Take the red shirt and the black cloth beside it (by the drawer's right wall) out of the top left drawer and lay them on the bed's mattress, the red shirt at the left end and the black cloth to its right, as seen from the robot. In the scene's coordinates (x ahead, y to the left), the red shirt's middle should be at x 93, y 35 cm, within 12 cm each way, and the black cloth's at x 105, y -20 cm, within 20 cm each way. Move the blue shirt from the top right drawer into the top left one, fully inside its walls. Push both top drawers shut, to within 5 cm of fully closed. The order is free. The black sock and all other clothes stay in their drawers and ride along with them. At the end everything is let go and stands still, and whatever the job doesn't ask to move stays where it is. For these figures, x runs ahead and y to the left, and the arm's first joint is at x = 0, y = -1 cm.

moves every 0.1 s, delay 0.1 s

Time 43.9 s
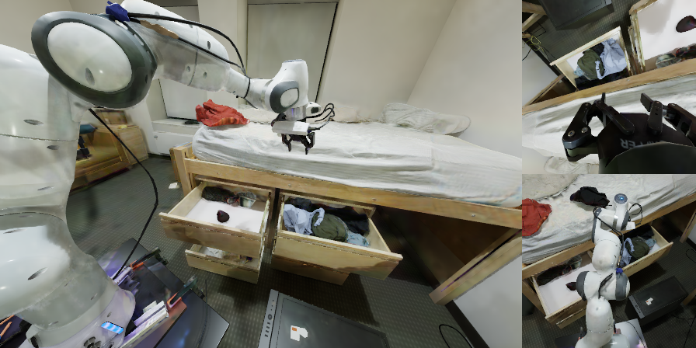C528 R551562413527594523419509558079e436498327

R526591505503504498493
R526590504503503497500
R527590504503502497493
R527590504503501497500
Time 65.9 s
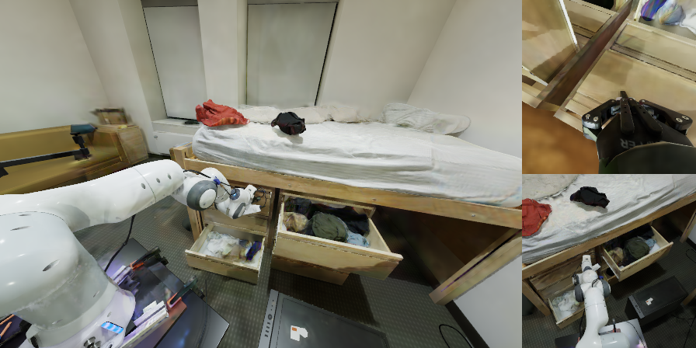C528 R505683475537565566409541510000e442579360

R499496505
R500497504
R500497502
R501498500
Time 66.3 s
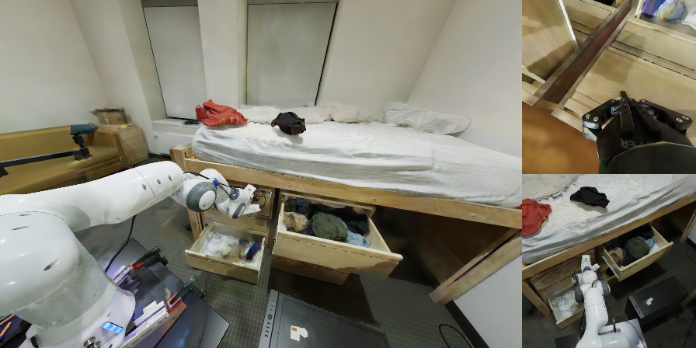C528 R505682476537564567410541510000e441580360

R501498499
R502499499
R502499499
R502499499
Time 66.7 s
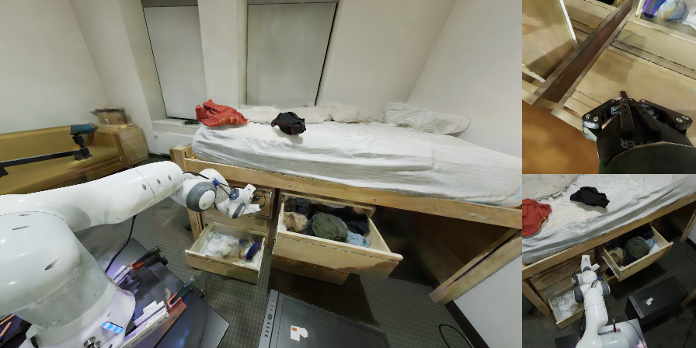C528 R505682476537564567410542510000e441580360

R502499499
R502499499
R502499499
R501499499
hold
R498503485498501502500
R496506472497501503500
R494507456494502504500
R492507443492502505500
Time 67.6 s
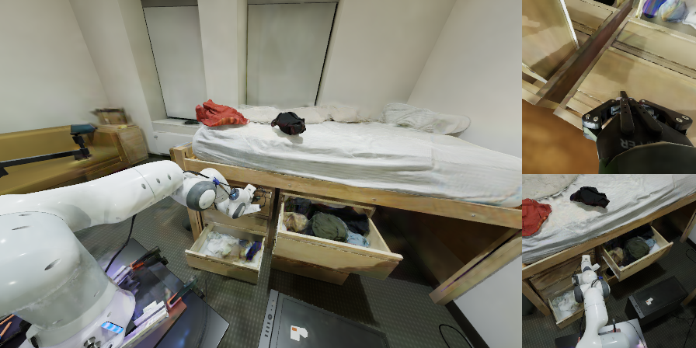C528 R506682474538565566410542511000e442577360

R491505434490503507500
R489501429489503508500
R487497424488503509500
R486495419487503509500
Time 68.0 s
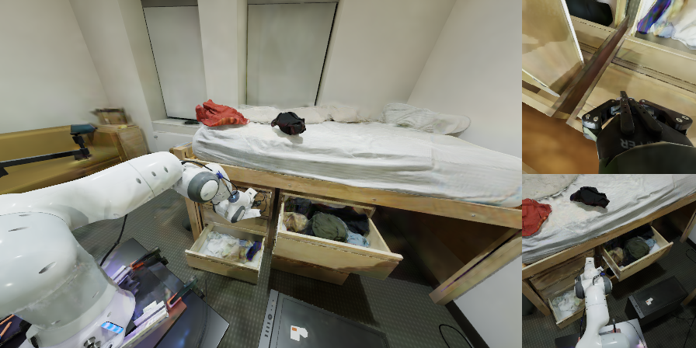C528 R507684459538571559408538512000e446566359

R485493412487504510500
R484491406487505511500
R485488398487506512500
R486486393486507513500
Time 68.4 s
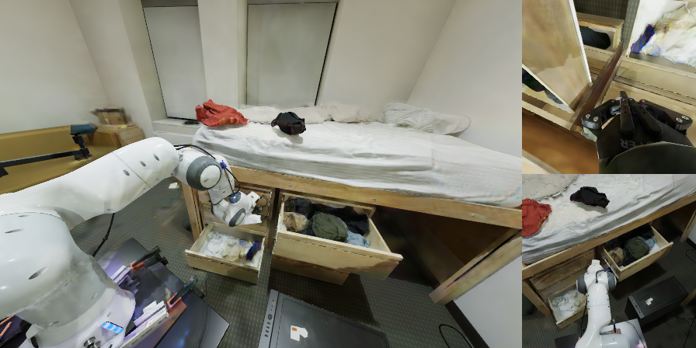C528 R509683436536580548407533516000e450551354

R487484393486508514500
R486483394486508515500
R486481398486508515500
R487481401487508515500
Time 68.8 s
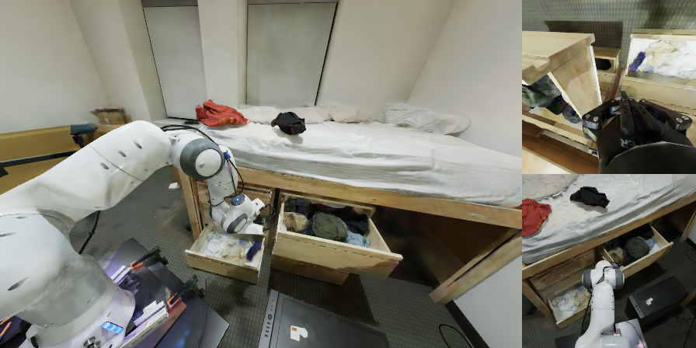C528 R513680411533587536406526522000e455537347

R498478409487509514500
R508476417488509514500
R530472439491509511500
R547469458493510509500
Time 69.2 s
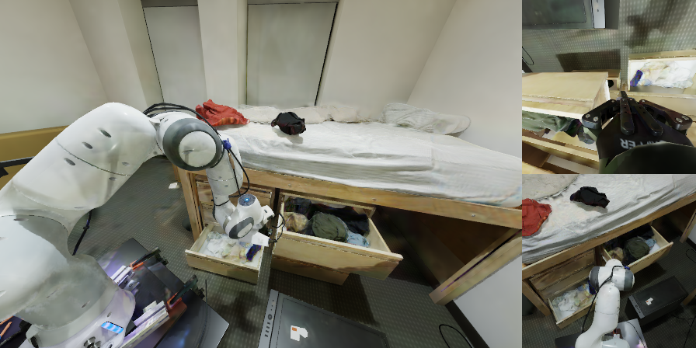C528 R522674383526594520408518533000e459524334

R550473482496508506500
R548480501498506504500
R525493508499503503500
R505505508499502503500
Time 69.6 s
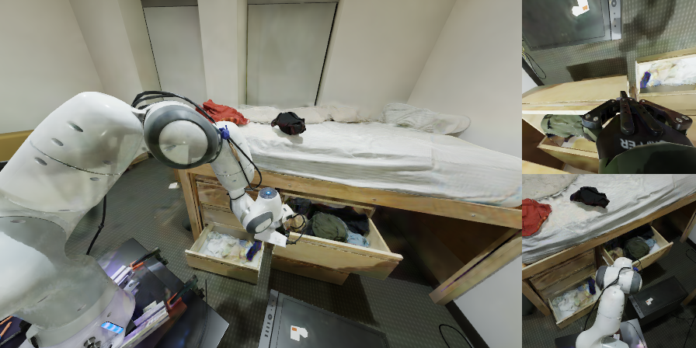C528 R539663378525595516411517542000e460520327

R492512504499500503500
R488515502499499503500
R489514501499498503500
R491512502499498502500
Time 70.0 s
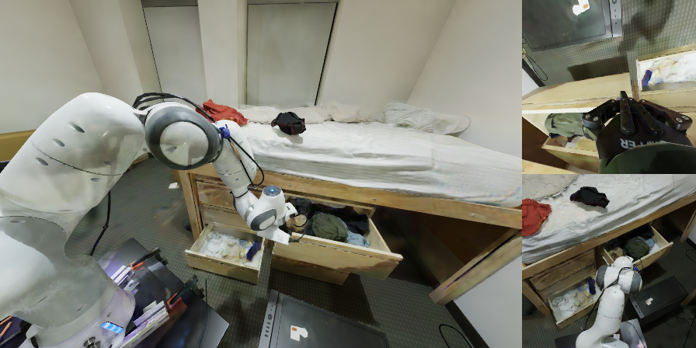C528 R539664378525596515412516544000e461520327

R492510502
R492509503
R493508503
R495506503
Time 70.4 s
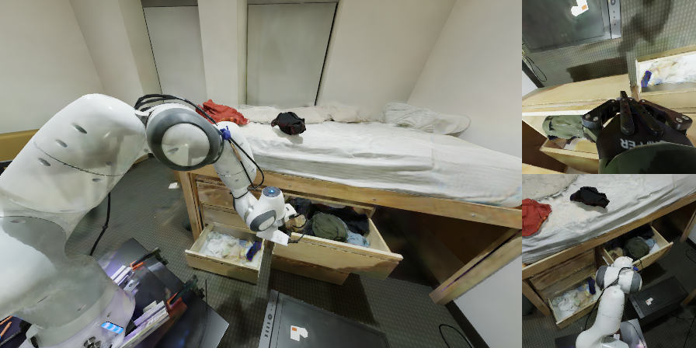C528 R538665378524596515411515544000e461521328

R497503502
hold
hold
hold
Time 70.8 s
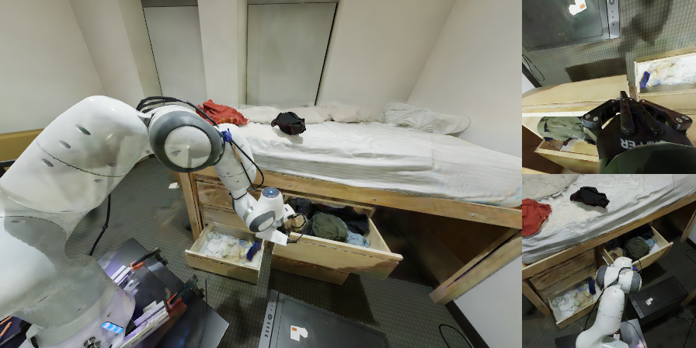C528 R537667379523596515410515542000e461522328

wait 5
R502499510
R504498520501499499500
R506498527501498499500
R506501530501497498500
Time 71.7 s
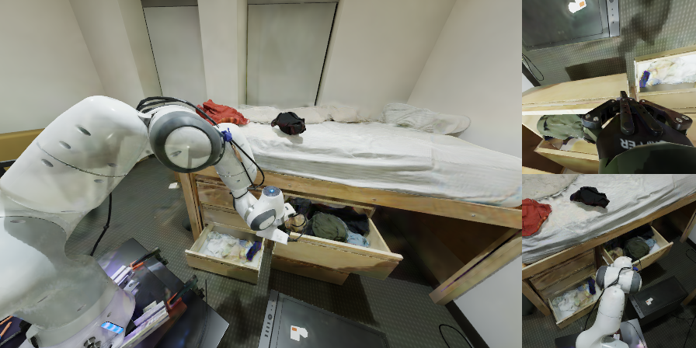C528 R538666381523596516410515542000e461522328

R508503536501496497500
R510503545502496496500
R514503563504495493500
R517502578506494491500
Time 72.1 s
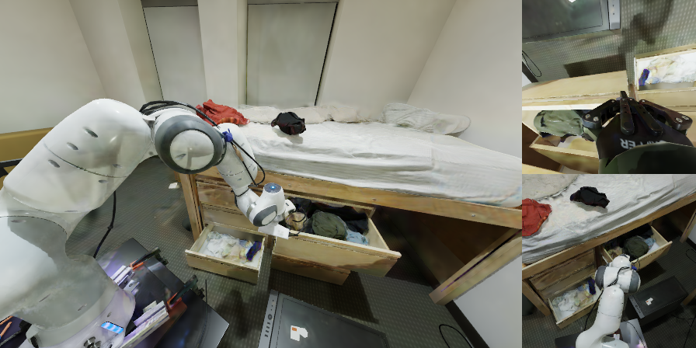C528 R539666388523596516409515539000e461524331

R519502591509493488500
R521501600511492486500
R521501602513492484500
R521500602514492483500
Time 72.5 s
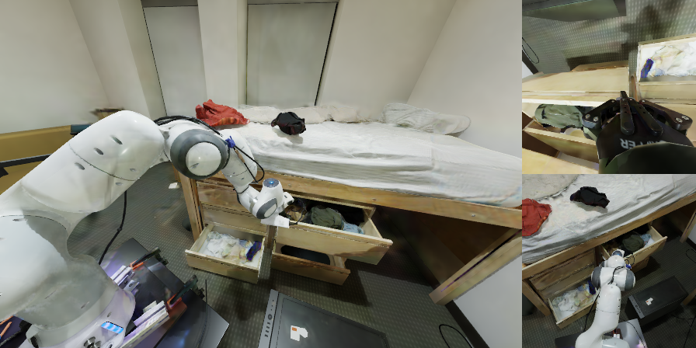C528 R544665410530592525408521534000e461534338

R521500599515492482500
R521500596516492482500
R520500587516492482500
R519500580516493482500
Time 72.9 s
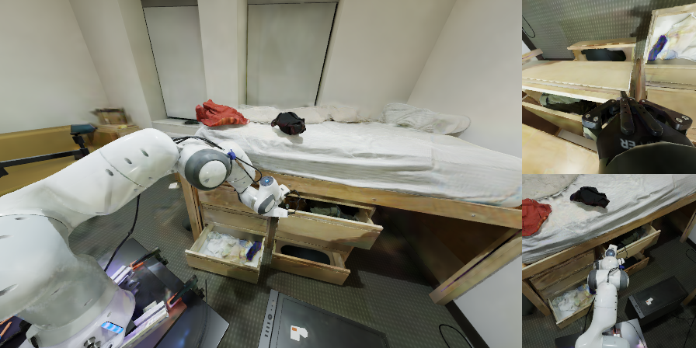C528 R548665432538585536409528531000e460546345

R515500566514494484500
R512501554513495486500
R509500543510496488500
R507500536509496490500
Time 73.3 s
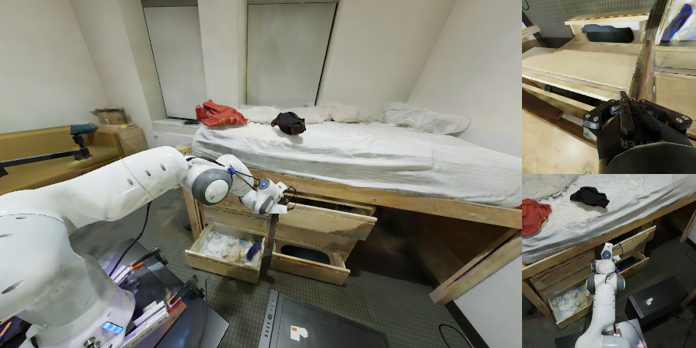C528 R552666447545576547411534530000e459561349

R506499532508497491500
R505497531507497491500
R503496531507497492500
R501496531506497492500
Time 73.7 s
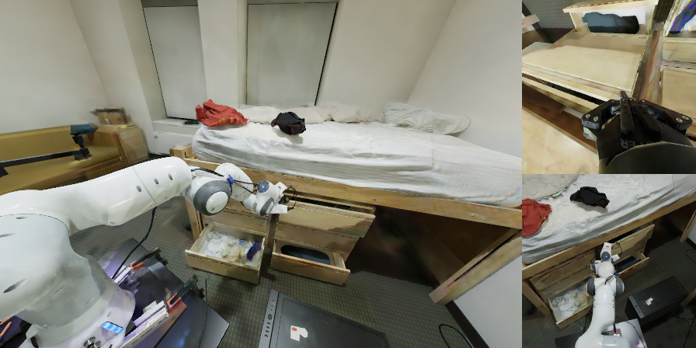C528 R554666454549570552413538531000e458572349

R500495529506497493500
R500495528505497493500
R499496525504497494500
R498496523504497495500
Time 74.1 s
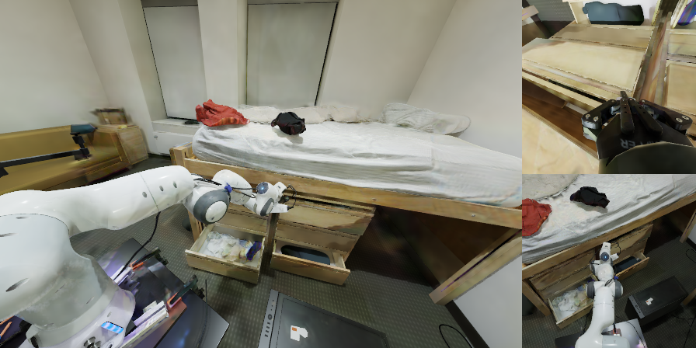C528 R555666458550567554414539531000e456579349

R496497519503497495500
R495498515503497496500
R494498512502497496500
R493498511501497497500
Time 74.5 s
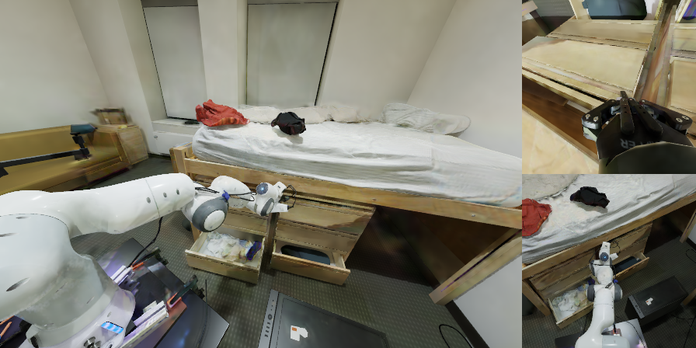C528 R556666460551565556414540532000e455586348

R493498510501497497500
R493498510501497497500
R493498510500497497500
R493498509500497498500
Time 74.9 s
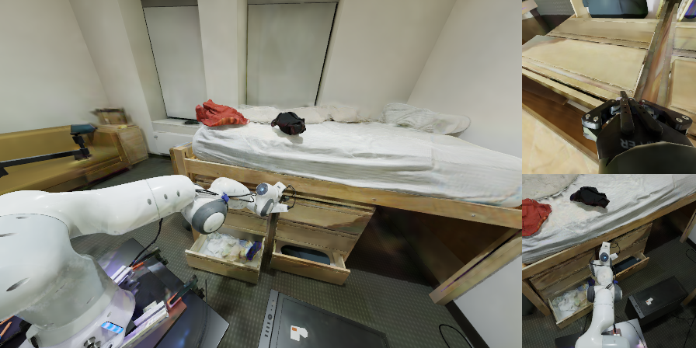C528 R556666461552564557415541532000e454588347

R493498509
R493499507
R495499505
R496500504
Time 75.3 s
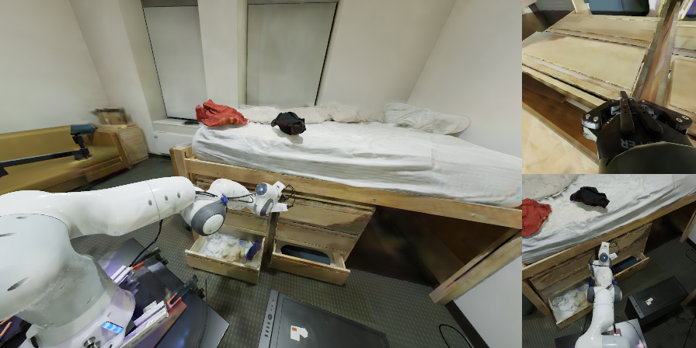C528 R555666462552563558414542530000e453589347

R498500502
hold
hold
hold
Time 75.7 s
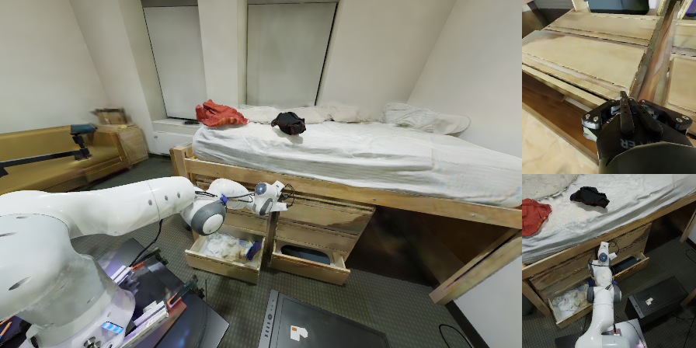C528 R554666463551563558414542530000e453590348

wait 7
R497505494500500501514
R494509490
R490509484499500501510
R489507480498501501500
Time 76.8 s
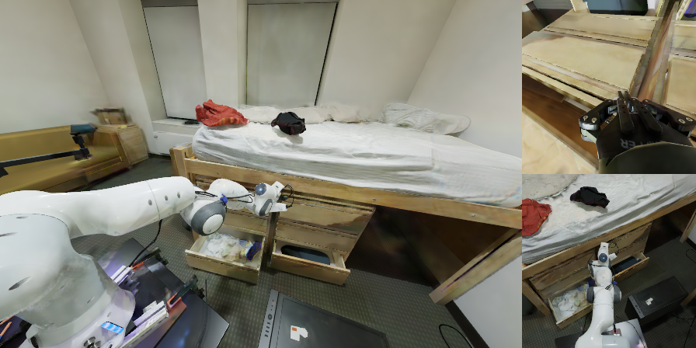C528 R553667463551563558414542530013e453589348

R488503475497501502509
R488499471497501502511
R486497466497502502524
R485497461496502503516
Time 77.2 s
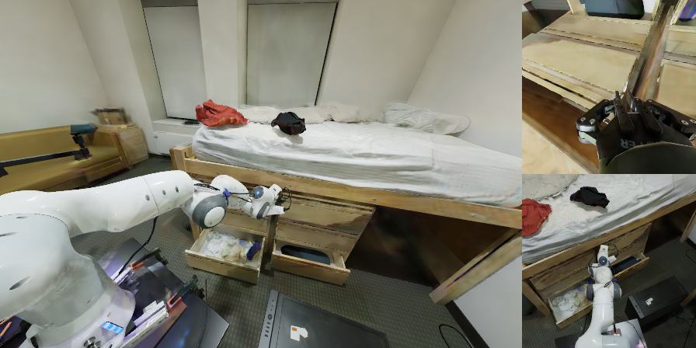C528 R549670460550564559414542529024e455581349

R482498456496503503533
R480498453496503503525
R479496451496503503537
R478495451496504504528
